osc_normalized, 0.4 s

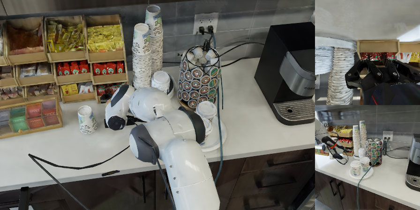R 866 114 71, 90 -11 -43, 13 99 2, 46. Camera -189 200 1138, 64 -18 -74, -27 -96 0

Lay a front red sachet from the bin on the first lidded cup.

[0.014, 0.000, -0.002, 0.000, 0.000, 0.000, -0.04]
